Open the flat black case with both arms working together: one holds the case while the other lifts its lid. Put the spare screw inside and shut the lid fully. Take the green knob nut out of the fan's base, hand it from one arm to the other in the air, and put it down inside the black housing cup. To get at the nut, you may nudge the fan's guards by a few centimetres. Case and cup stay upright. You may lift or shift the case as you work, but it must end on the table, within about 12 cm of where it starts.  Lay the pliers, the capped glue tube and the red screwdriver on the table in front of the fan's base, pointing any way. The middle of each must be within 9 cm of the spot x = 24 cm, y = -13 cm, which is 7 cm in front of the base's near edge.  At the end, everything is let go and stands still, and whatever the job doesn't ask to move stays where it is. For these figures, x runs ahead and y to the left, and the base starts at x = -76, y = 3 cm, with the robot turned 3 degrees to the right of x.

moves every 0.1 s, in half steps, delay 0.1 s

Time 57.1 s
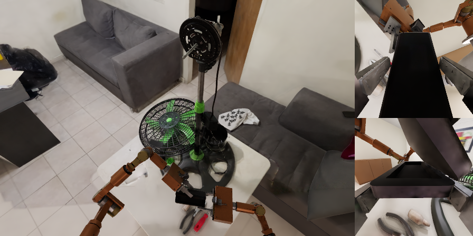C551 R520747320402499517517500598063e625786240 L513736326572537442487425436064e401748323 E500560

L500498504480500504500
L501498508473498507500
L503498506475498506500
L503498506476500506500
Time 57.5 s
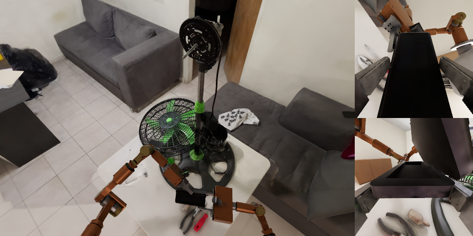C551 R520747320402499517517500598063e625786240 L513736327571530437489415448064e404748323 E500560

L501498506476500504500
L501500506480500504500
L500500504482500504500
L502498504484500504500
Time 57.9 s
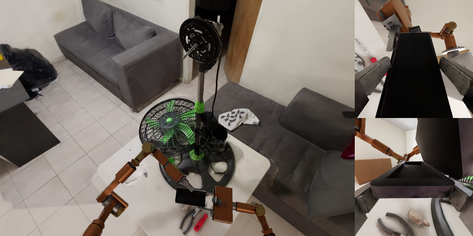C551 R520747320402499517517500598063e625786240 L514736329570522432492408461064e406748323 E500560

L502500504484500504500
L500500504484500504500
L500500504484500504500
L500500504484500504500
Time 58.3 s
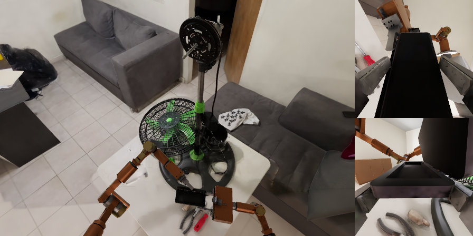C551 R520747320402499517517500598063e624786240 L514735330570516430494404472064e407748323 E500560

L500500502490498503500
L502500502490500503500
L502500504484500506500
L500500504484500504500
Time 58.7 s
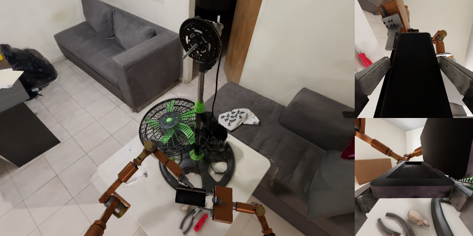C551 R520747320402499517517500598063e624786240 L514735330570511429495402481064e408749322 E500560

L500502504484500504500
L500500504486500503500
L500500502488500503500
L500500502494500503500
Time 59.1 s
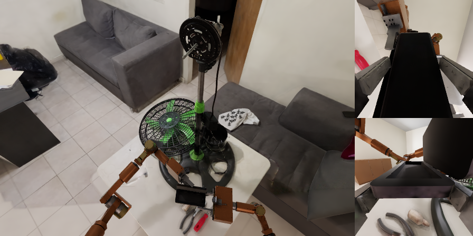C551 R520747320402499517517500598063e625786240 L514735331570505428497401490064e409749322 E500560

hold
hold
hold
L500500500498500500516
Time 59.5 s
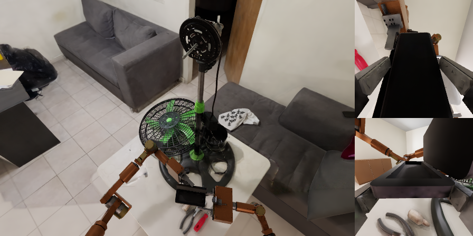C551 R520747320402499517517500598063e625786240 L514736331570505428497400491064e409749322 E500560

L500500500500500500516
L500498498502500500505
L500500500
hold
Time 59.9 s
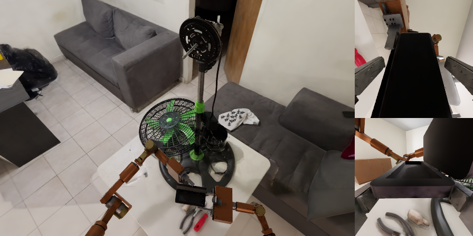C551 R520747320402499518518500598063e625786240 L514736331570505428498400491080e410748322 E500560

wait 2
L492500521e501490508
L474502559e504468524
L470500565e504464526
L485496532e501482512
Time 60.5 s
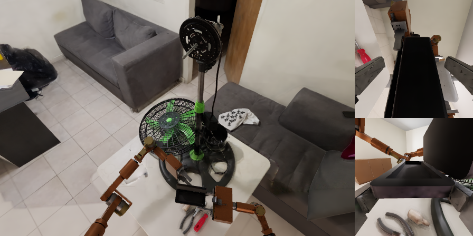C551 R520747320402499518518500598063e625786240 L510737341570505429499400492080e410746325 E500560

L497496506
hold
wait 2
L495516513506496503500e490494505
L475558551530490515500e466478517
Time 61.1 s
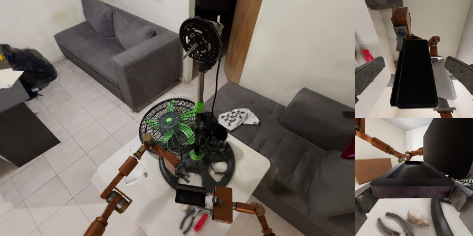C551 R521747320402499518518500598063e625786240 L509737342570507429499401490080e408741327 E500560

L437604601555484531500e439454530
L388632648574480541500e413438535
L335634681583484548500e401428532
L292614691582490554500e400424524
